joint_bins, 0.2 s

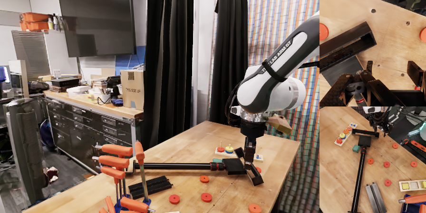R joints -24 -13 -4 -155 2 142 -48, 352 -180 103, -1 2 -100, -33 94 2, 52. Camera 153 463 475, 68 -69 -25, -72 -70 -2

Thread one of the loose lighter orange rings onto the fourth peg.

131 113 132 113 130 127 132 165
